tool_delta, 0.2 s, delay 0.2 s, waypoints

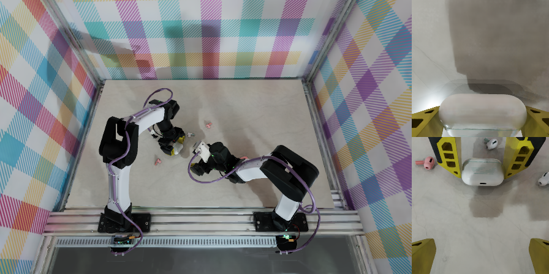R -51 895 411, -71 55 44, 53 0 85, 75. L -147 920 474, 22 95 -22, 52 8 85, 60. Camera 942, -1 87 50, 100 1 0

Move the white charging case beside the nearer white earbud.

R500501500500500500501 L505506506495504501459
